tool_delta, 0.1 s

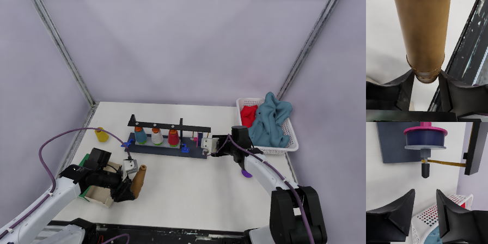R 172 729 471, -47 63 62, 6 -67 74, 41. L -201 742 245, 73 68 7, 36 -30 -88, 45. Camera 849, 0 77 63, 100 0 0

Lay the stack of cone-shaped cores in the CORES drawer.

R500500500500500500501 L485492475512481475455
